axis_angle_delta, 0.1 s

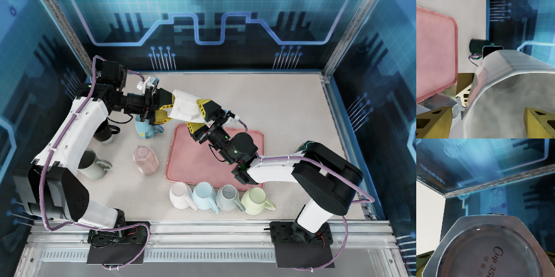R 310 45 284, 71 64 29, 0 41 -91, 76. L 307 112 287, 9 -91 -39, 1 -40 92, 60. Camera -115 0 850, 50 1 -87, 0 -100 -1

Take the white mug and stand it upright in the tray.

right rotation: 0.70 0.58 -0.42 0.2; gripper: 5.3
left position: 0.5 -0.3 -0.9; rotation: 0.67 -0.39 0.63 2.3; gripper: 6.0
